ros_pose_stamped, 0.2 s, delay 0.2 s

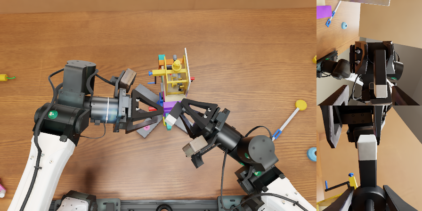R 230 -30 319, 58 79 19, 12 -32 94, 32. L 209 38 329, -2 -97 -26, 11 -26 96, 47. Camera 21 36 913, 34 -1 -94, -2 -100 0
right_pose: {position: {x: 0.2300, y: -0.0297, z: 0.3195}, orientation: {x: 0.282, y: 0.570, z: 0.761, w: 0.130}}
right_gripper: {position: 0.0315}
left_pose: {position: {x: 0.2089, y: 0.0376, z: 0.3285}, orientation: {x: 0.791, y: 0.036, z: -0.044, w: 0.609}}
left_gripper: {position: 0.0467}

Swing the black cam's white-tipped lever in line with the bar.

right_pose: {position: {x: 0.2321, y: -0.0243, z: 0.3091}, orientation: {x: 0.262, y: 0.590, z: 0.754, w: 0.125}}
right_gripper: {position: 0.0000}
left_pose: {position: {x: 0.2091, y: 0.0376, z: 0.3287}, orientation: {x: 0.791, y: 0.037, z: -0.044, w: 0.609}}
left_gripper: {position: 0.0456}
